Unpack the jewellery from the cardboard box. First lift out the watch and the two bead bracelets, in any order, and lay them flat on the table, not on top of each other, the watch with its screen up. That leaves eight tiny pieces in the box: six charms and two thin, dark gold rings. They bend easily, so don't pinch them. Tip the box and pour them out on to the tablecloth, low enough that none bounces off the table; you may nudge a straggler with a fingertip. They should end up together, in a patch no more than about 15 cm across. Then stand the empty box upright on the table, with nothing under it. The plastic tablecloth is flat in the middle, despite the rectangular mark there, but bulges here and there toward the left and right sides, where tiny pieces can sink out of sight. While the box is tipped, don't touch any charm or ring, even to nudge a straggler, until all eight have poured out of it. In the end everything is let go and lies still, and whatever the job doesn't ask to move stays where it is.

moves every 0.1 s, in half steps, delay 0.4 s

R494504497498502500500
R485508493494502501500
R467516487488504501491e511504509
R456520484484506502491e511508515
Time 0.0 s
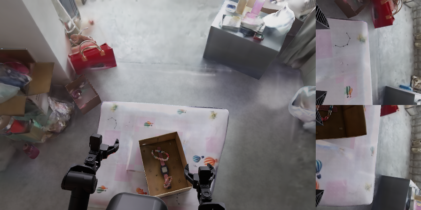C563 R555800323499558581600498503095e552753190 L441802358518559579598498479095e420764227

R442526479480506504481
R436526478478508504485
R444520483482506504490e478516526
R446520485482506504485e483516530
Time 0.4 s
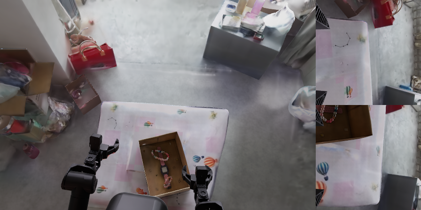C563 R551804320502565576600498500090e551754192 L441802358518559579598498479095e420764227

R446528479478508502488
R440528482480508504491
R444532481478510504488
R448540477472510505491
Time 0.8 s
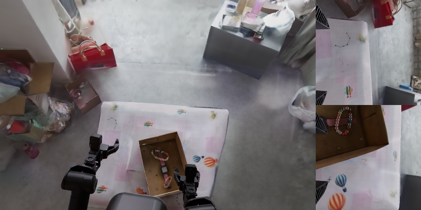C563 R540810315505576565600499494073e546757197 L441802358518559579598498479095e420764227

R465530487480506504493
R477536490480508502493
R472548485472514505495
R481558490469516507500
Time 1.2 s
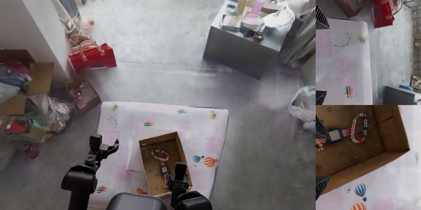C563 R528817309506587550599501486058e542760204 L441802358518559579598498479095e420764227

R489558493469514507500
R500536498482510504500
R500530500486508503500
R497532494482510504500e513504533
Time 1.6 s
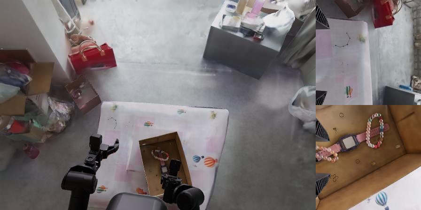C563 R522826306506594533597502478052e543763213 L441802358518559579598498479095e420764227

R500532498482510504500e516504537
R500522498488504501500
R500518498492504501500
R496516498492504503500e522500518
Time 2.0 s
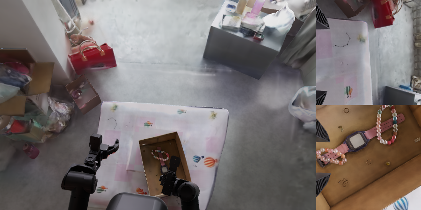C563 R522833305504598519595502470052e544764221 L441802358518559579598498479095e420764227

R498514498492506503500e530500521
R504514500492502499500
R498512498494502501500
R498510500494502503500
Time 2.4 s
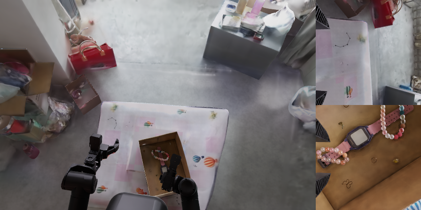C563 R521837305502599511594502466052e546764226 L441802358518559579598498479095e420764227

R498510498494504503500e532498519
R500506502e534498515
R504504500
hold
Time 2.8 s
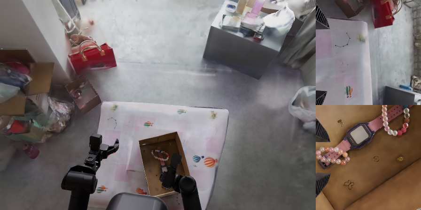C563 R521840304502600506593501464052e550764229 L441802358518559579598498479095e420764227

hold
hold
R500512500
R500522502500502498500
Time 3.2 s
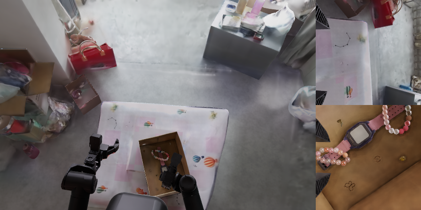C563 R521841304502600505593500463052e553764230 L441802358518559579598498479095e420764227

R500536502500506496500
R494544505502508496500e518498518
R492530501500506498491e528496519
R502514500500500496491
R498502502500500498479
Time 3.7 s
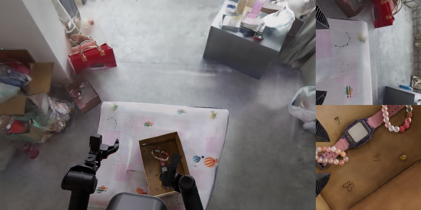C563 R522845305504600505592499461052e553764231 L441802358518559579598498479095e420764227

R498498500500500500483
R498496500500500500470e525496508
R496496500500500502476e529494511
R500498500500498500473
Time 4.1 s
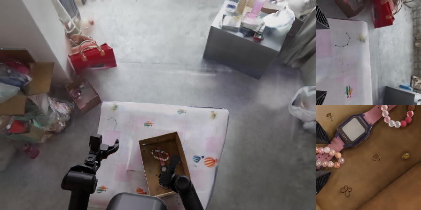C563 R521849305505600505591497458041e556763234 L441802358518559579598498479095e420764227

R502500498500498500479
R500488498500498500479
R500476498500500500479
R506444501510500499490e538492482
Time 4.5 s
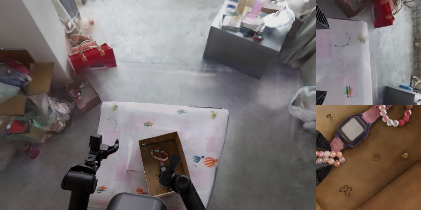C563 R521848305505600505591498458021e559763235 L441802358518559579598498479095e420764227

R515420505518500500490e555488467
R520402504528498499490
R520394502534500503490
R526392504538500500490
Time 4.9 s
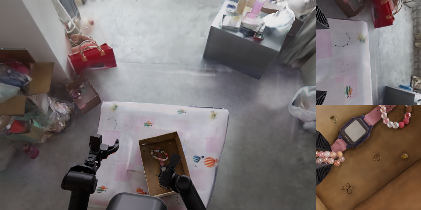C563 R521842305505600507590498457021e562762232 L441802358518559579598498479095e420764227

R524392504538500500490
R516416500528500503490
R514440501518500502490
R508470501510500501490
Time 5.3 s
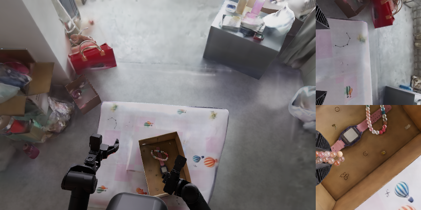C563 R527822307506595530591507459020e572759223 L441802358518559579598498479095e420764227

R502488502
hold
hold
hold
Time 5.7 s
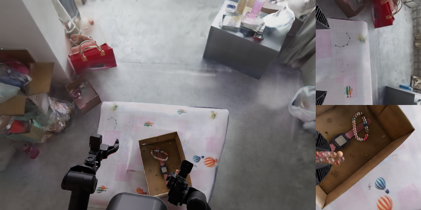C563 R529809307505590544591514460020e578755215 L441802358518559579598498479095e420764227

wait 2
R512500503500496498490
R522500504498494496490
R545500508497488494490
R565500512499484490490
R580500515499484488490
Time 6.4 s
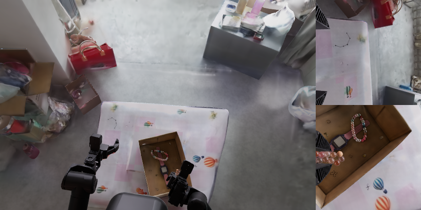C563 R530809307504590544591514461020e581754215 L441802358518559579598498479095e420764227

R576498513497482490490
R578498513497482490490
R549498511499490492490
R547502510497490492490
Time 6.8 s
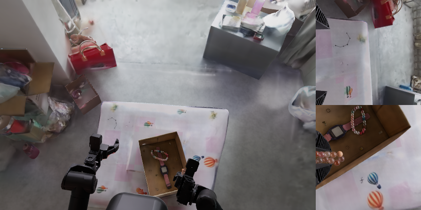C563 R541809308504590543595509471020e589748217 L441802358518559579598498479095e420764227

R557506509495482492490
R580504515497482490490
R571518511493484491490
R565536510489484491490e515484527
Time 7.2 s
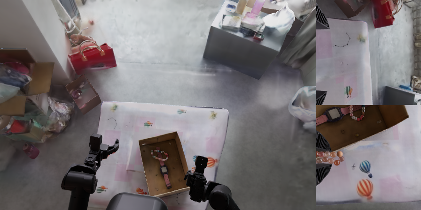C563 R551809310504591541598504482020e599740220 L441802358518559579598498479095e420764227

R545530506489488495490
R526542502488492497490
R516562500482492500490
R512566499482492500490
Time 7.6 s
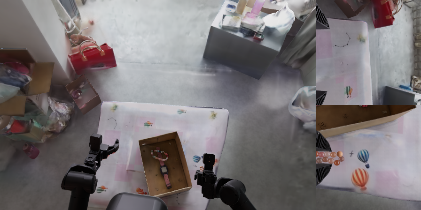C563 R565813312504593537600497495020e605735225 L441802358518559579598498479095e420764227

R506564503484494500490
R500570500482496502490
R496574498480496502490
R500546500486496499490
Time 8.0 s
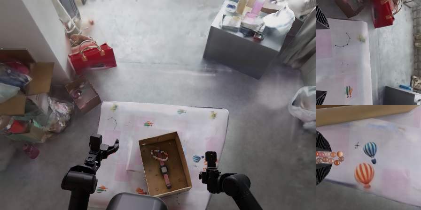C563 R570823312504596528600496502020e603737231 L441802358518559579598498479095e420764227

R496548500488496499490
R498564500486496499490
R495554494488496501490
R500540498492496501490
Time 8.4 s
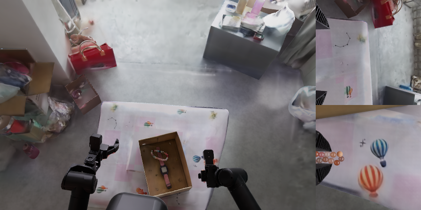C563 R570836312502599516600497505020e598741239 L441802358518559579598498479095e420764227

R500538500494496501490
R494528499
R498514498
R498508498498500498514
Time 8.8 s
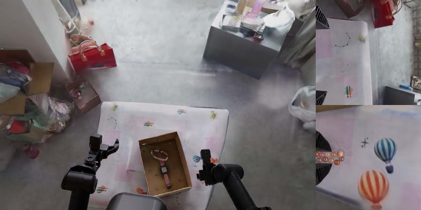C563 R571846312502600509600497508019e594744245 L441802358518559579598498479095e420764227

R498504496498500498514
R495500494498500500527
R498496496500500500521
R502482498500500500513
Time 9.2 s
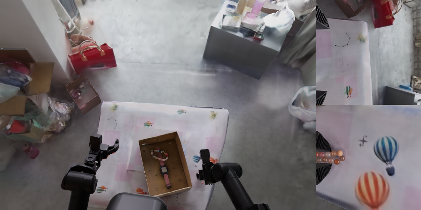C563 R571849313502600508600497509020e592745248 L441802358518559579598498479095e420764227

R502470500500500500505
R502456504
R500450500
R500468502
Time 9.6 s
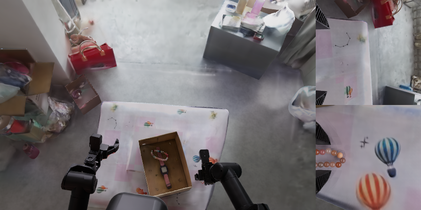C563 R570848311502600507600498509046e593744247 L441802358518559579598498479095e420764227

R502492502
hold
hold
R498496498
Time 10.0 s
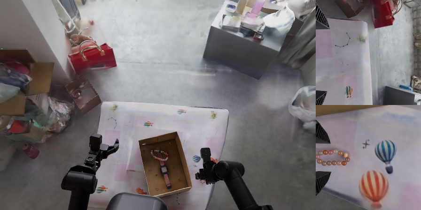C563 R570840312502600508600498509047e595743246 L441802358518559579598498479095e420764227

R496490498500496500500
R492476505506492499500
R489466507512488499500
R483456510516482498510
R477450512520476498510e533468483
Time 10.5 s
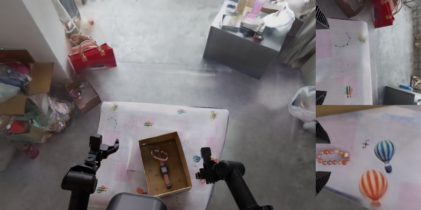C563 R570839312502600507599498510047e596742245 L441802358518559579598498479095e420764227

R471444515522472500514e537464482
R469446509522468498510
R463448512522470498512
R457452514520470500508
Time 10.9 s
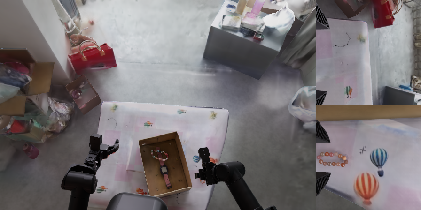C563 R567830315501598519598495521054e600739242 L441802358518559579598498479095e420764227

R446466519516470500508
R436474526514472501505
R453486516506482501500
R454494518502486502500
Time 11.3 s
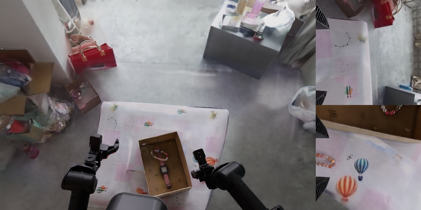C563 R560820318497594534591489540067e605733240 L441802358518559579598498479095e420764227

R444500527502484500500
R434500528502482502500
R438504528500482500500
R437506530500482500500
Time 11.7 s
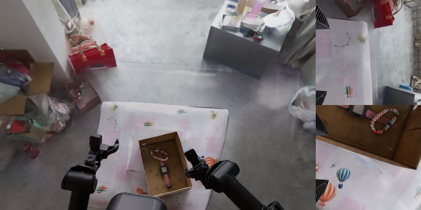C563 R551816322491592539584486552072e604734244 L441802358518559579598498479095e420764227

R431504533500482502500
R433506533500482500500
R433506534500482500500
R433506533498482500500
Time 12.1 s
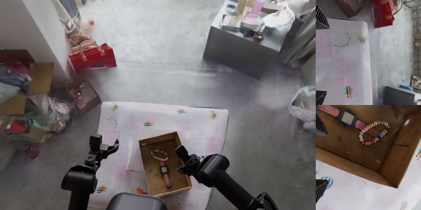C563 R538817328486591538577486563072e598737252 L441802358518559579598498479095e420764227

R437510532498482498500
R435516532498478496500
R450514523498482496500
R462524520493482493500
